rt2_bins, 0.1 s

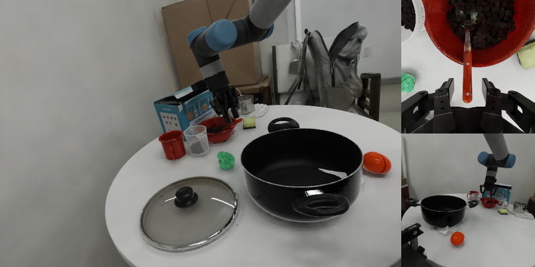R 709 -153 104, -26 -3 -97, 11 -99 0, 42. Camera 206 454 405, 69 -61 -40, -71 -67 -21

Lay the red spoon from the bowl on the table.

0 126 128 124 128 128 128 130
